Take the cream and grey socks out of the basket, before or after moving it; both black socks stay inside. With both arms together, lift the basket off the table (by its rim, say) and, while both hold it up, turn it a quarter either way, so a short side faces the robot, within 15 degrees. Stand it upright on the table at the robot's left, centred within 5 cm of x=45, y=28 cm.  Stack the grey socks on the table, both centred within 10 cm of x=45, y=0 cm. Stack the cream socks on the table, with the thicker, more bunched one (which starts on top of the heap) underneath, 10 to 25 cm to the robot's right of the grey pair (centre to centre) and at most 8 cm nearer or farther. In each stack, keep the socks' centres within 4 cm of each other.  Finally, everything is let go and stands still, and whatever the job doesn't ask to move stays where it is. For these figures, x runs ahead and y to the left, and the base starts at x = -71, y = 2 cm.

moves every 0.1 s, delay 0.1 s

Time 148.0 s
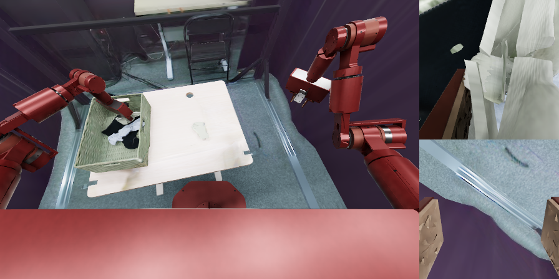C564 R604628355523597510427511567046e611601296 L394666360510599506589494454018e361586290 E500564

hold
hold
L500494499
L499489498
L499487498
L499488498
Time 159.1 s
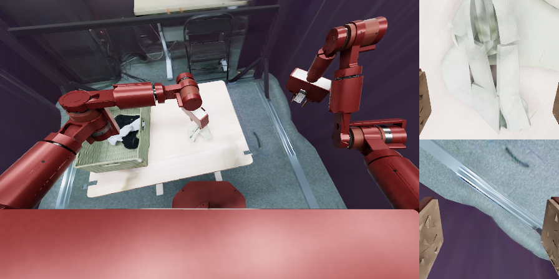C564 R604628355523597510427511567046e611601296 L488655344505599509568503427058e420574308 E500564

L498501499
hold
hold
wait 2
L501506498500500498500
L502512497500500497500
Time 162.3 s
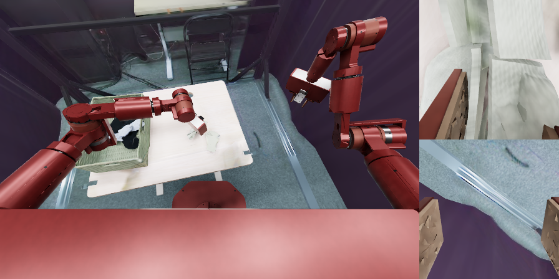C564 R604628355523597510427511567046e611601296 L488668342512599508569498427021e416583305 E500564

L500486500498500506480
L500492499499500504480
hold
hold
hold
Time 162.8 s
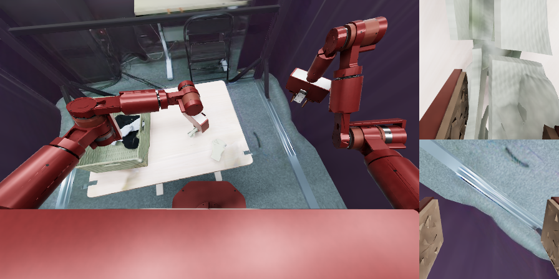C564 R604628355523597510427511567046e610602295 L488663342506600506569501427021e422578306 E500564

hold
R481508496501496500500e492507496
R431527480502485500500e472524486
R375545451502472502500e449540470
R340547416501463508500e435546455
R404525442500477507500e461526470
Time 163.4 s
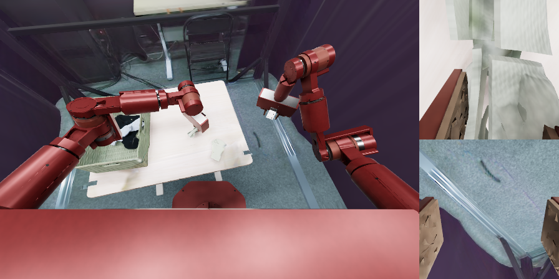C564 R566641340516597519410507543046e597612288 L488663342505600506569501427021e422578306 E500564

R410514429500478509500e463521467
R388508400500473514500e453523455
R418501417499479512500e464515464
R470499467499493505500e486505486
R495500494
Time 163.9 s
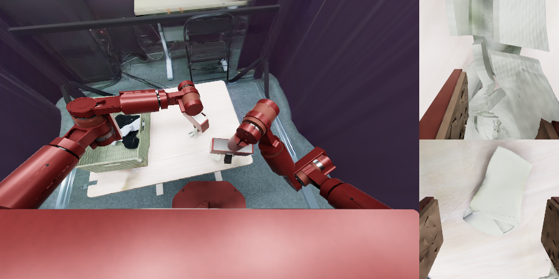C564 R518647302490597520401489505046e576623269 L488663342505600506569501427021e422578306 E500564

hold
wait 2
R497505502500503499500e497500499
R490518505500509496500e490499496
R484532507502516493500e482498493
R484538509504518491500e479498491
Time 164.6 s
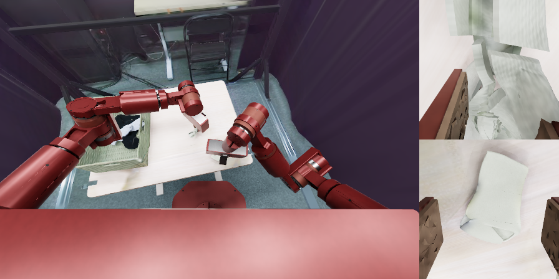C564 R514654304498597523402494520046e572623268 L488663342505600506569501427021e422578306 E500564

R488534508506515492500e481497492
R493521505505509495500e488498495
R497507502502503498500e494499498
hold
hold
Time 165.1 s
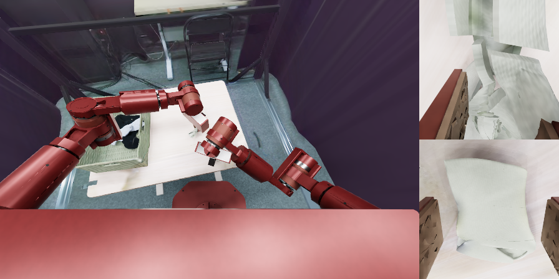C564 R511663306510595528406500534046e566622265 L488663342505600506569501427021e422578306 E500564

hold
hold
R501503501500500500523 L499494500500502500490
R502506502500500500523 L499488500500504500490
R501504502500500500505 L499491501500503500490
R501506501 L497492501499503500490
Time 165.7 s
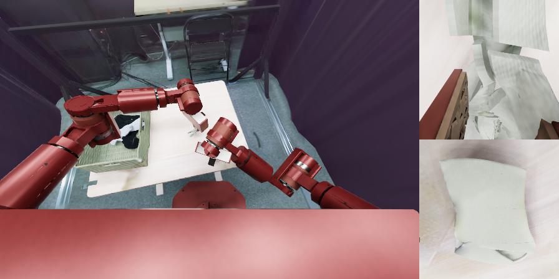C564 R511665307510595528406500534069e566623265 L488660342505600506566501425021e420577307 E500564

R501509501e505499506 L495489500499505500490
R501506501e505498508 L496492501500503500490
R500506501 L494494501500502500490
R500508500 L491492500500504501490
R500506499 L494494500500503501490
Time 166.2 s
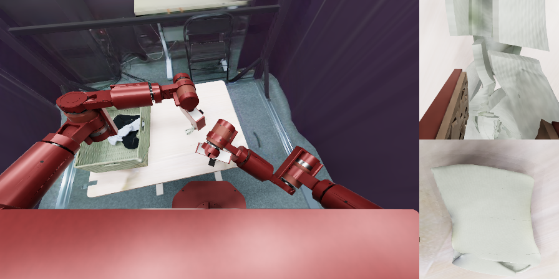C564 R511668307510595528406500534069e568623266 L485656342505600504561500421021e418575308 E500564

R500506500 L493495501500503500490
R500507500 L489494501500504500490
R500506500 L490494501
R500505500 L490495501500503500490
R501505500e502499504 L488496501500504500490
